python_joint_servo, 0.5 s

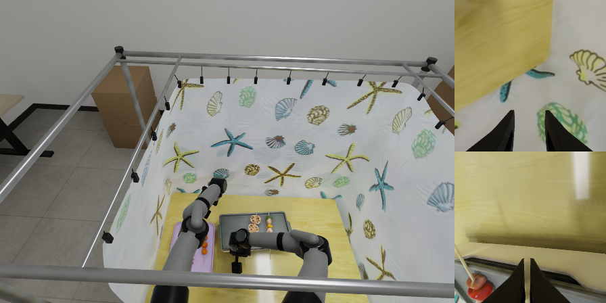R joints -68 24 -95 -97 -39 -2 -86, 351 -86 86, 6 -49 -87, 20 86 -47, 3. L joints -75 -6 -86 -24 -66 -55 -54, 576 167 182, 28 60 -75, 3 78 63, 24. Camera -65 16 1212, 69 2 -72, 6 -100 2
right.servo_j([-1.178, 0.416, -1.661, -1.686, -0.676, -0.043, -1.501])
right.gripper.move(0.003)
left.servo_j([-1.309, -0.101, -1.505, -0.422, -1.143, -0.962, -0.946])
left.gripper.move(0.024)

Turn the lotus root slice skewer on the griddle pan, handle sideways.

right.servo_j([-1.310, 0.426, -1.697, -1.717, -0.559, -0.056, -1.487])
right.gripper.move(0.000)
left.gripper.move(0.025)
